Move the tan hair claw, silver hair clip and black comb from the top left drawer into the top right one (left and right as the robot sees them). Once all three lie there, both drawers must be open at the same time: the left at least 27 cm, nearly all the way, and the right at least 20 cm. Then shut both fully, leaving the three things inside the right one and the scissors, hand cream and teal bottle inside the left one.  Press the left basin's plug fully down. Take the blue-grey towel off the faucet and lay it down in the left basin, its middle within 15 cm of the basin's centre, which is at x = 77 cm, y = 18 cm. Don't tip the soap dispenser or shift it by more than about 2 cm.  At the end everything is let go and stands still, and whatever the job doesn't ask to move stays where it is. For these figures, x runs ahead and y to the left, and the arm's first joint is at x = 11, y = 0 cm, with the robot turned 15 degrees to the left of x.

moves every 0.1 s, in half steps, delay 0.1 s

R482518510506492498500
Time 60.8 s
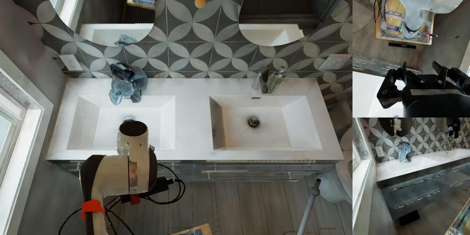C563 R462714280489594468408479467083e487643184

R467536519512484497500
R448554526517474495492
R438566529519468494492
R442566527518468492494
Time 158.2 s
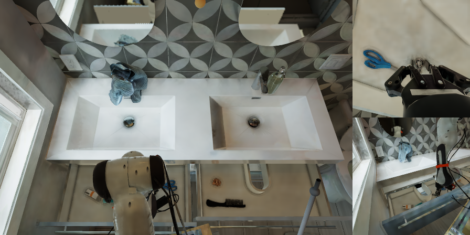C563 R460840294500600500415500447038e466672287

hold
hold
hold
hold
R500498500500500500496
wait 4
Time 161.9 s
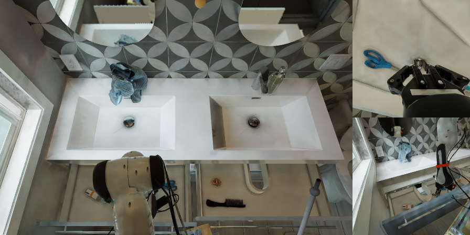C563 R460839294500600500415500447022e466672287

R500500500500500500479
R498500501500500500479
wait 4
R500474500
R500448500
R499404498
R499368498
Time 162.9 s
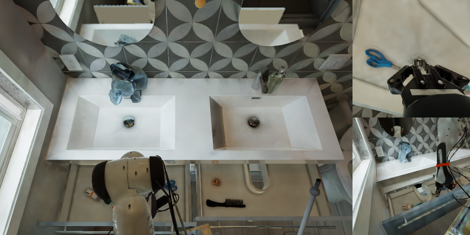C563 R461835294500600500416500447022e466667283

R498388496
R498420494
R498456490
R498484490
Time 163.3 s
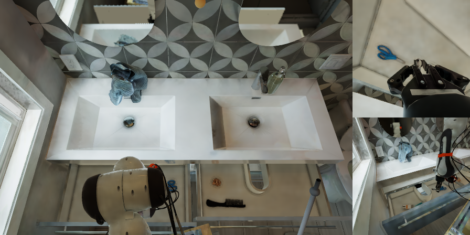C563 R461822295500600501416501446022e467655272

R497498493
R496502495
hold
hold
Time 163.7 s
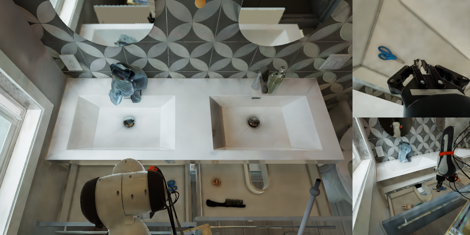C563 R460821293500600500416500446022e468653270

hold
hold
hold
hold
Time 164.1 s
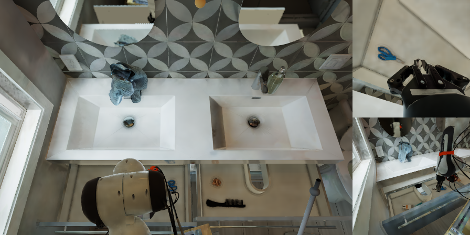C563 R460821293500600500416500447022e469652270

hold
R510478502
R519454503
R553430508502506499490
R586412509504512500490
R607426506505514502490
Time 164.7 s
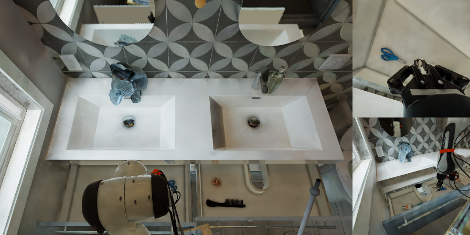C563 R467815295499600500412499452021e474648263

R614448503507514501490
R611470500506514499490
R573486497504508500490
R565492500503506501490
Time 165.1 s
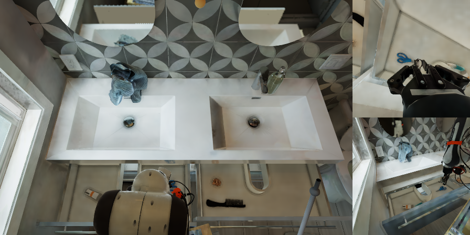C563 R482810296499600502408500462021e482644256

R567494504503508501490
R584496508504510500490
R567496510504506500490
R573498512504506500490
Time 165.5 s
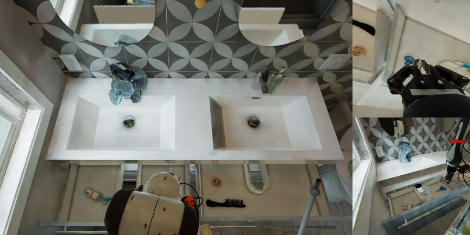C563 R492810296499600504405500470021e488644254

R575500513503508503490
R587500515503510503490
R569502514503506501490
R572506515503506501490
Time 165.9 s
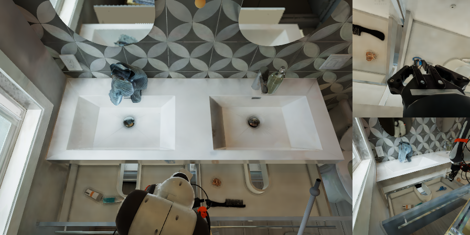C563 R504808297499600506403500478021e494644251

R570510516503506503490
R581510517503510503490
R567512515503506503490
R572512515503506503490
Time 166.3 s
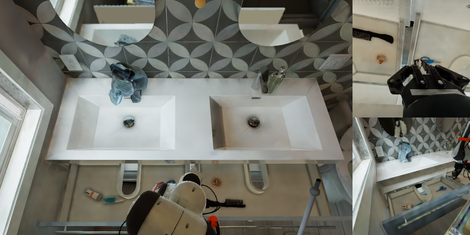C563 R517808298499600507401500486021e500645248

R573512519503508503490
R585512520503510503490
R566512517503506503490
R571514518503508503490
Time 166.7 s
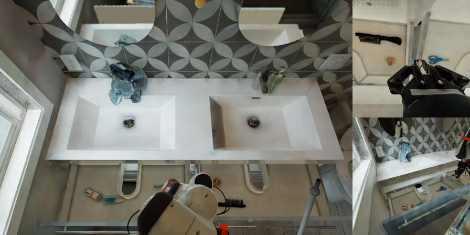C563 R527808299499600509400500493021e505646247

R573514519504510505490
R587514520506512504490
R569514518503508503490
R572516517503508503490
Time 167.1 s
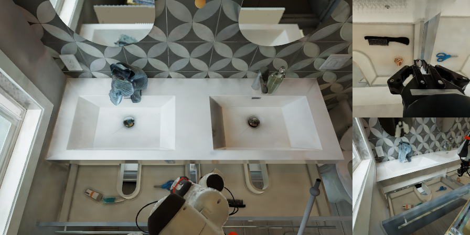C563 R538807300499599511400499501021e510647245

R573516519503510503490
R587514520506512504490
R570514516503508503490e549528492
R574516516503510503490
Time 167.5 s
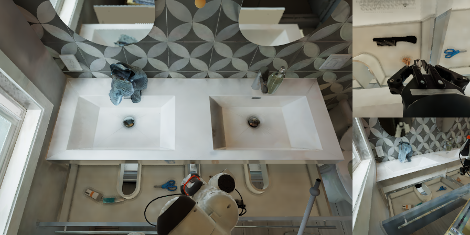C563 R549807302499599512400498509021e514650244

R580518518503510503490
R589518521505514502490
R569518518503510503490
R571520520504512505490
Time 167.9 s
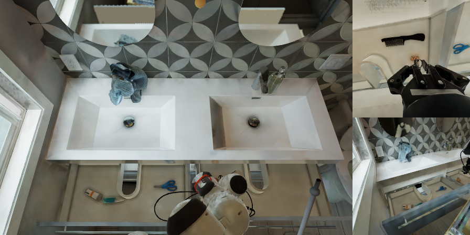C563 R561807303500599514401498516021e519652242

R577520522504514505490
R590520522506518504490
R570520520503514503490
R562544523503514503490
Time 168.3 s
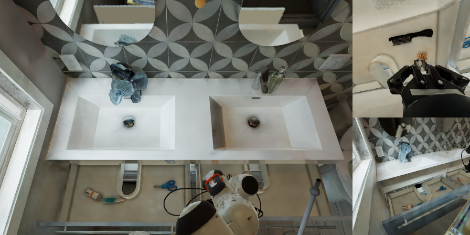C563 R572807304500599516403496523021e524656241

R557568526503512503490
R557584528502512504490
R546604526501508502490
R533614527
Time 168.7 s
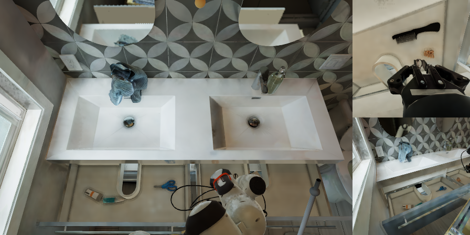C563 R579814306499598517404494529021e530662243

R520612526
R515594524
R513582521
R516570517
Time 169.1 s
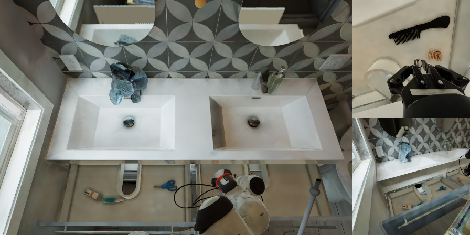C563 R579826309497598517405492530021e536671246

R516562513
R515554511499500494490
R515550509499500494490
R512546508499498494490
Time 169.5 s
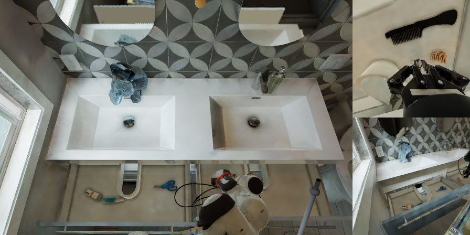C563 R580831310497598518405492531021e539676248

R511544506499498494490
R511544506499498494490
R510544504498498494490
R510542504498498494490
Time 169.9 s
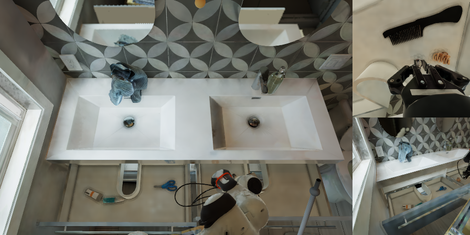C563 R580834311497598518405491531021e540679249

R510536504497498493490
R510530502499498492490
R510526502499498492490
R509524501499498494490
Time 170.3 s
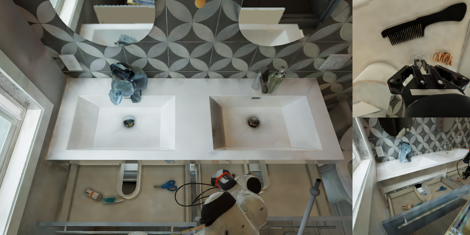C563 R580836312497598518405492531021e540681250

R510522498498498494490
R508520499
R504516500
R503508503
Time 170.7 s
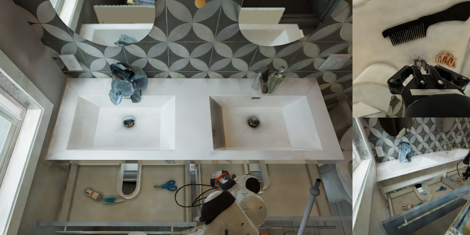C563 R581838311500599517405494530021e540682252

hold
hold
hold
hold
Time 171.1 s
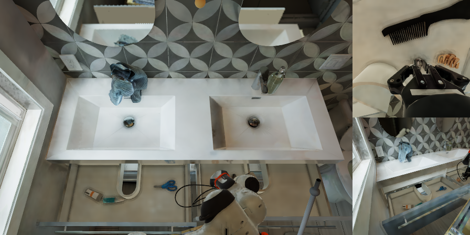C563 R581839312500598517405495530021e540683252

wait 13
R497500497500500500514
R497500499500500500514
R497500499500500500514
R497498499500500500507
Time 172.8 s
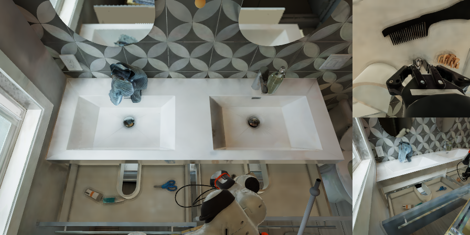C563 R581839311500599517405495530036e540683252

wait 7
R499472498
R499448494
R498406486
R496370476
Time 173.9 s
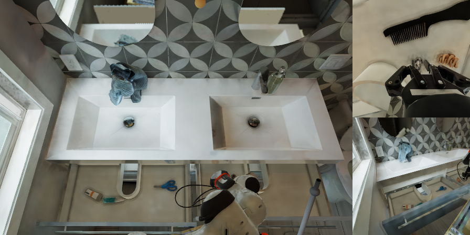C563 R582835311501598518405495530035e539678250

R493346464
R489334455
R486336441493508503500
R483342429488514503500
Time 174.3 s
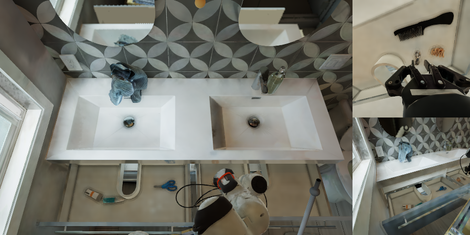C563 R584814308501598517405496531035e531664244

R480352417486522502500
R478358412483526501500
R478386407485526500495
R481408404485524500495
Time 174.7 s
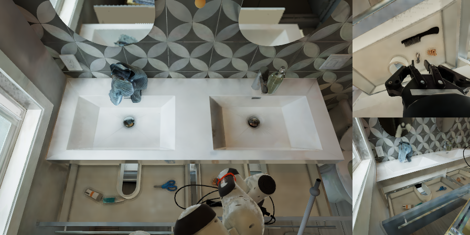C563 R583794296503600509409499541034e518650237

R483430403487522499500
R486452402488518498491
R490466400490516498491
R491476397490514498494
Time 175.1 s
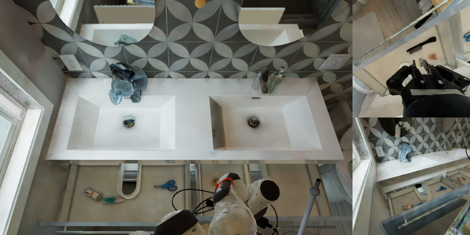C563 R582787282505600502413503549021e508643233

R492484425493510499500
R492486425493508499492
R495488422493508499492
R496488410490510498494
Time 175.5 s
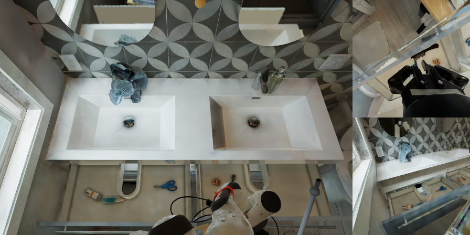C563 R581786270505600498416505553013e504641230

R498488429493508499500
R497490427493510499490
R498494425492510497490
R499496411492510497491
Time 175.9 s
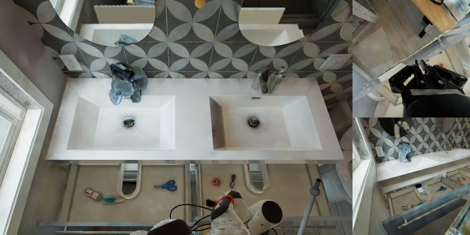C563 R581786258505600494418508557004e502640228

R500518413492510497500
R501538421494510496500
R502538449498506494500
R504554474
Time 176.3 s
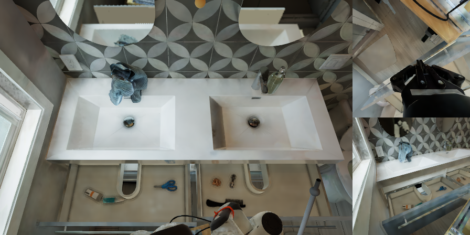C563 R580789245506599489421511561003e503640226

R508564492501502497490
R510568502e564530523
R510554504e552526521
R514548507
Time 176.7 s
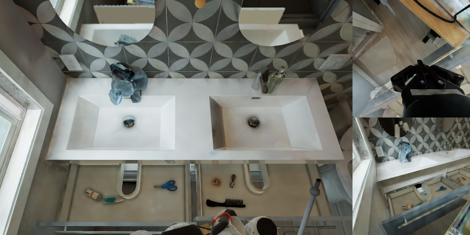C563 R579797243506599489422512561000e508642227

R517540510
R521536508
R522534506
R522532506
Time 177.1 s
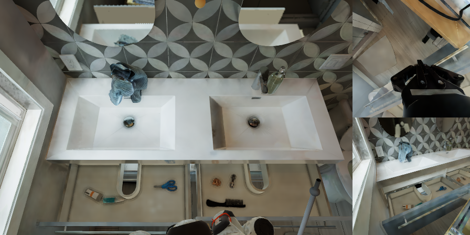C563 R578802244506599489422511561000e512645228

R522530506
R520530507
R520528507
R520524507
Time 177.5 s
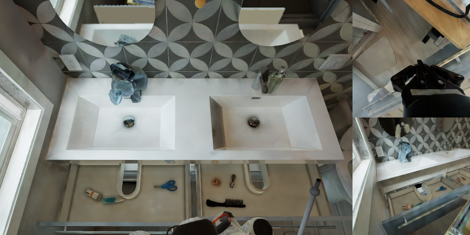C563 R579805243506599489422511561000e515646229

R520518507
R522514506
R522510506
R520508507
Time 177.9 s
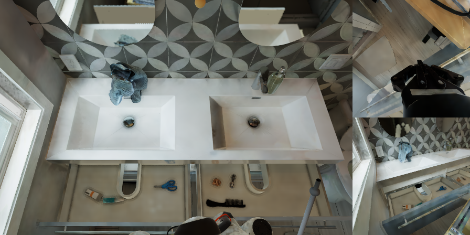C563 R579806244506599489422511561000e517647230

R520508507
R518508506
R515508504
R510506502
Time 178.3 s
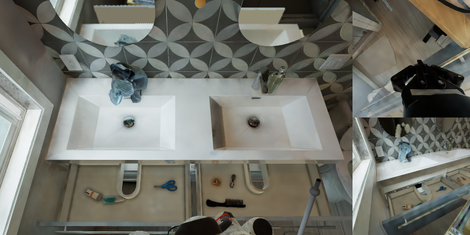C563 R580807244507599489422512561000e517648230

R507504501
hold
hold
hold
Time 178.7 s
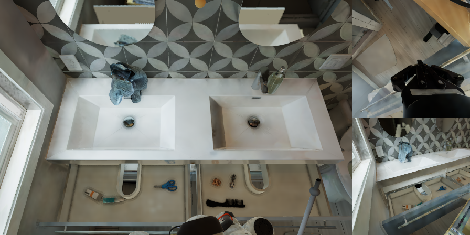C563 R581808244507599489422512561000e519649231

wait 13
R498498510502498499500
R498498520
R498498531504496498500
R497498538
R497498543504496500500
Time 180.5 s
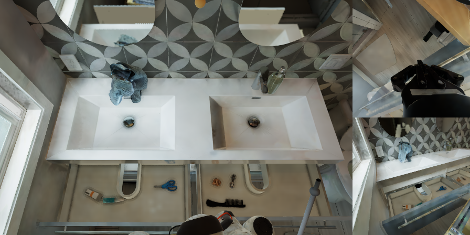C563 R581807247508599490421512560000e518649231

R497498545
R501498548504496500500
R504500550
R503500564506496498500
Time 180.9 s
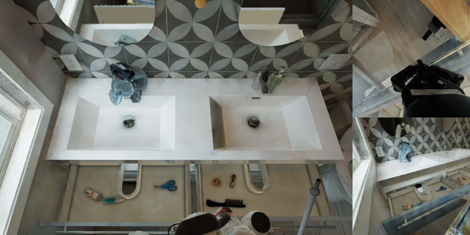C563 R581807252508599491420512558000e518649232

R504500585508494499500
R504502611510490498500
R505502628512490497500
R504504631512490497500
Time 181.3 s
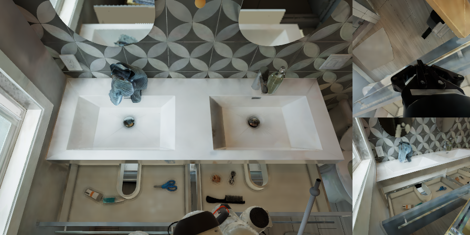C563 R581806260510599494417511555000e518649234

R505508635512492497500
R505510633512492497500
R506512626513492499500
R505514624513492499500
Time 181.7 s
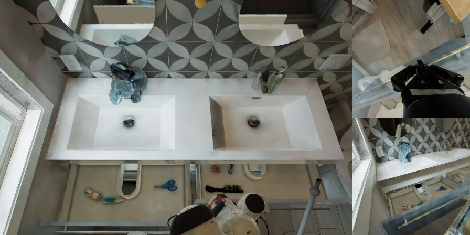C563 R581805275512599498415511551000e518650238

R506514626513492499500
R506514621513492499500
R506514626513492499500
R506514630513490499500
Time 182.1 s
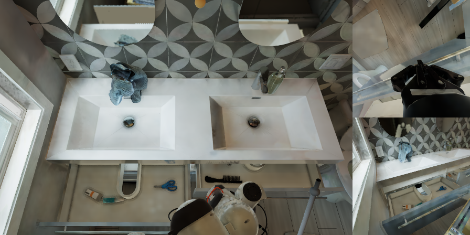C563 R581805288513599502412511546000e519652242

R505514624513492499500
R505514619511494500500
R505514613511496500500
R505514604507498501500
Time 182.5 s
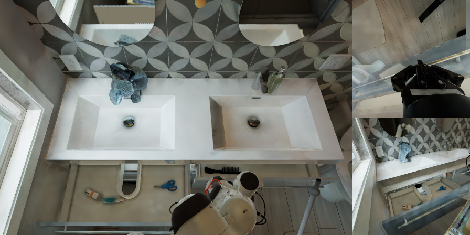C563 R581805301515599506410511543000e520655246

R504514596505500502500
R504514576
R505514563
R505514552
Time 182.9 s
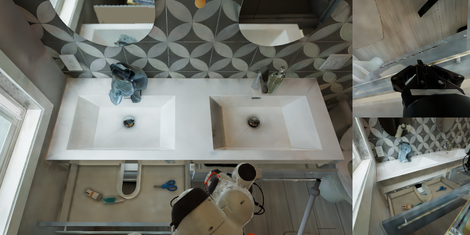C563 R581805311515598508410511542000e521657250

R504514546
R502514545
R501512543
R501512543
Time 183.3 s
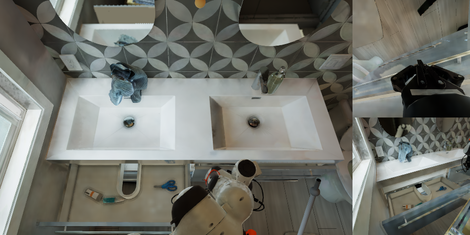C563 R581806314515599507410511542000e521658252

R501512543
R500512541
R500512541
R502512540
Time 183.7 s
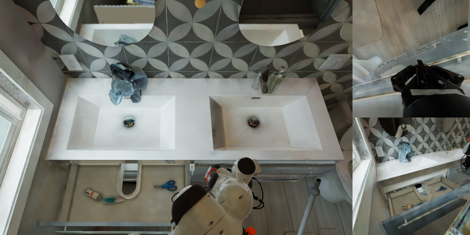C563 R581806315515599507410511542000e521658252

R502512540
R502512540e504518524
R500512537e504518524
R502512534
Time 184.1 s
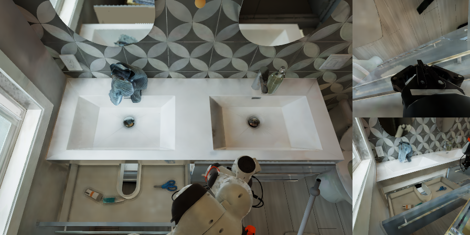C563 R581806317515599508410510543000e521659253

R502512530
R502512525
R501512523
R500512522
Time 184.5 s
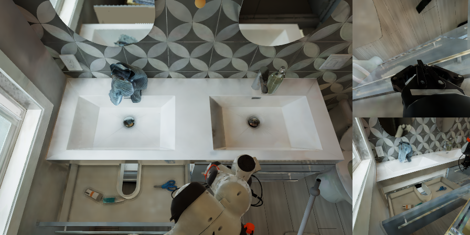C563 R581806318515599508411510544000e521659254

R502512521
R501510517
R501508513
R501504513
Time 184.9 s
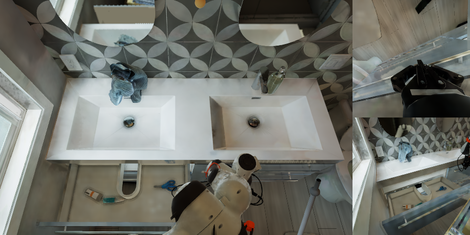C563 R582807319514599507410509543000e521660255

R499500513
R499500513
R499498513
R494498485
R487498460500496500500
R464496441496494502500
